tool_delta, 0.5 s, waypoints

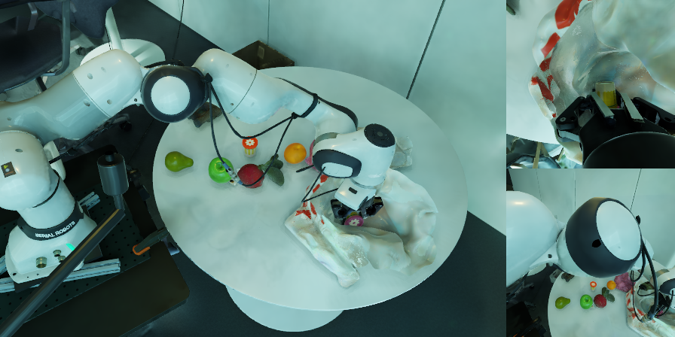R 281 960 603, 1 100 0, 100 -1 6, 44. Camera 999, 0 77 64, 100 0 0

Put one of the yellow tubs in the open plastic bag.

R502506519499500502460
